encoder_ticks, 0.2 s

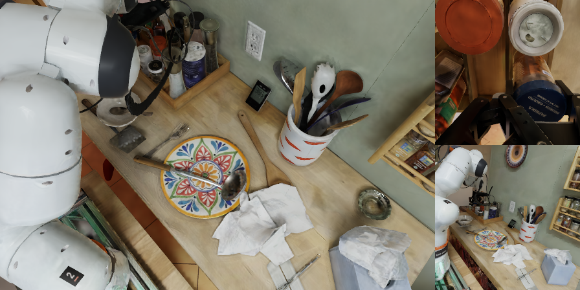R joints 21 35 29 -93 -13 132 -40, 495 523 121, 0 17 -99, -100 -1 -1, 51. Camera 157 -259 824, 34 35 -87, 73 -69 1
2283,2441,2377,991,1903,3549,1593,51

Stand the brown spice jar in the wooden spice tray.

2290,2465,2369,989,1896,3574,1598,10
